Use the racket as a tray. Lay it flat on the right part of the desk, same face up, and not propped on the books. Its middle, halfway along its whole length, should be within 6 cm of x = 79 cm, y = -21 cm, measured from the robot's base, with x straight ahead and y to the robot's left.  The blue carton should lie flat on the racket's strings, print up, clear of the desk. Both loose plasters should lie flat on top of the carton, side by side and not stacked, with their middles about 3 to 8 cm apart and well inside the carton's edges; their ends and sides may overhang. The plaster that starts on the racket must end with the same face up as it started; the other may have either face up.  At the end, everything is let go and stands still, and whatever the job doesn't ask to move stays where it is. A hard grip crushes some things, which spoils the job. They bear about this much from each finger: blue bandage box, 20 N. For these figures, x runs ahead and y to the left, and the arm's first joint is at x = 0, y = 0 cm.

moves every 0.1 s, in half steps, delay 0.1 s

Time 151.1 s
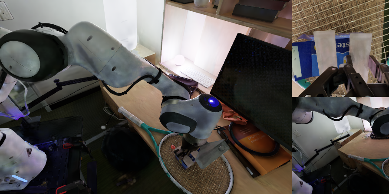C543 R543661327497600500416498446034e440540339

R515482493498494494490
R523484490498496494490
R527484486
R531486486
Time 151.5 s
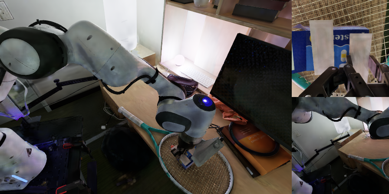C543 R541663329498600500418498443034e440539340

R531484484
R531486486
R533490486
R533490486
R533490486
R531490484
R531490484
R531490484
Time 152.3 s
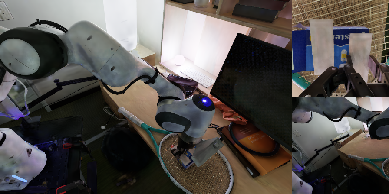C543 R542663329499600500418499442034e440539340

R527490486
R521492490
R514494495
R506496500
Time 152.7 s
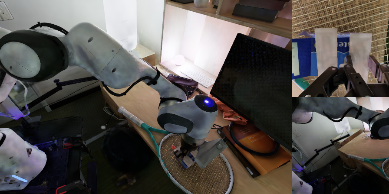C543 R545662326501600500418500443034e441540339

R500498504
R496498506
R492498503
R492498501
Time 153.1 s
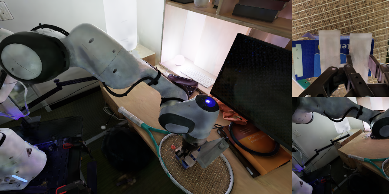C543 R546662327501600500418501442034e441541339

R494498502
R496496500
R496496500
R498496500
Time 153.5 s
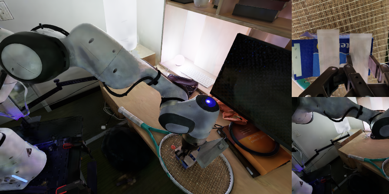C543 R546662327500600500418500443034e441541339

hold
hold
R498496500500500500514
R498496500500500500512
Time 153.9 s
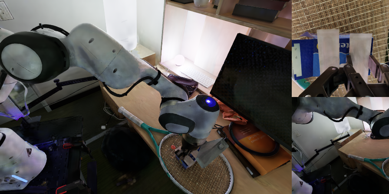C543 R546662327500600500418500443034e441541339

R498496500500500500512
R498496500500500500506
R496472502
R494452502
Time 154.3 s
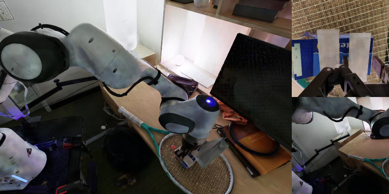C543 R546661327500600500418500443046e440540339

R474442520500502500486
R453442539500506500486
R434454549500508500489
R417472558500508500500
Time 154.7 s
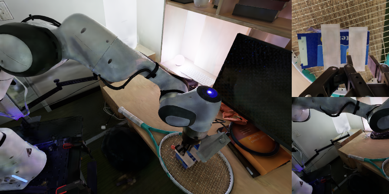C543 R543653331500600499417500445032e436535340

R411486560502510500500
R412496556500510498500
R414500554500510496500
R414502554500510496500e442444504
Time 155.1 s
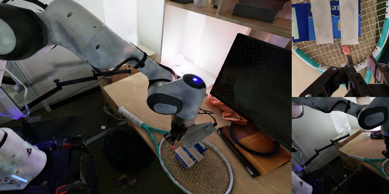C543 R532651341498600500414498449032e429527344

R416500554500510496500e444446500
R420510554500512494500
R424518554502512494500
R430526551502510494500
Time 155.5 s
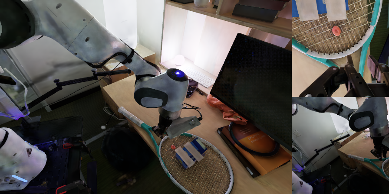C543 R520653349498600499411497454032e423523346

R449522536500506494500
R468528522500506494500
R483532511502506494500
R492536505502506494500
